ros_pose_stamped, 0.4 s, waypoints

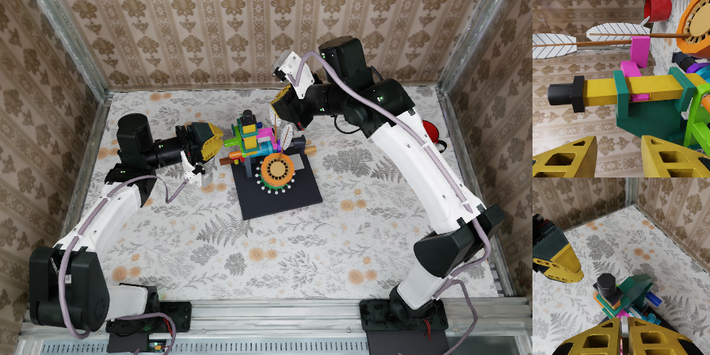R 350 -9 380, 42 74 -53, 86 -50 -1, 3. L 339 123 278, 41 -90 -15, -6 14 -99, 26. Camera -161 0 965, 50 2 -87, 0 -100 -2
right_pose: {position: {x: 0.3496, y: -0.0094, z: 0.3796}, orientation: {x: -0.760, y: -0.434, z: -0.416, w: 0.246}}
right_gripper: {position: 0.0026}
left_pose: {position: {x: 0.3388, y: 0.1235, z: 0.2777}, orientation: {x: -0.161, y: 0.741, z: -0.637, w: 0.139}}
left_gripper: {position: 0.0262}

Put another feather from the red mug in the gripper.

right_pose: {position: {x: 0.3468, y: -0.0113, z: 0.3777}, orientation: {x: -0.757, y: -0.433, z: -0.422, w: 0.247}}
right_gripper: {position: 0.0000}
left_pose: {position: {x: 0.3388, y: 0.1236, z: 0.2778}, orientation: {x: -0.161, y: 0.741, z: -0.637, w: 0.140}}
left_gripper: {position: 0.0261}
